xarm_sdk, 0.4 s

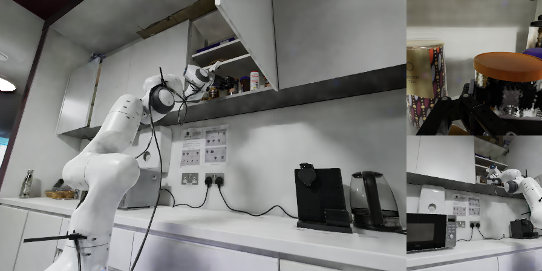R 712 -147 785, 85 -52 0, -52 -85 -1, 73. Camera -364 -580 131, 82 50 27, 51 -86 4
arm.set_servo_cartesian([711.8, -146.9, 784.7, -97.5, -89.6, -114.0])
arm.set_gripper_position(706)

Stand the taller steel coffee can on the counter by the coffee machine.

arm.set_servo_cartesian([709.0, -146.1, 786.0, 13.3, -89.9, -224.9])
arm.set_gripper_position(322)
